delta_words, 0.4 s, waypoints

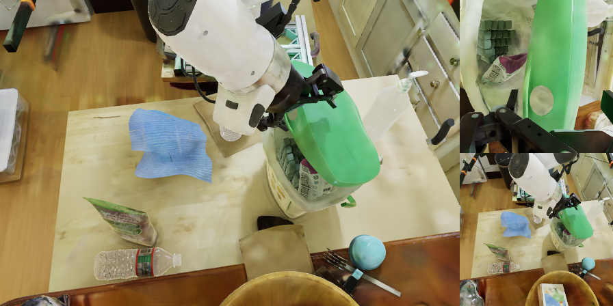R 139 485 320, 57 81 14, 80 -58 15, 85. Camera 822, -1 89 45, 100 1 0

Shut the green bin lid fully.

R left 22 down 56 near 2 tipnear 1 tipright 2 open 1
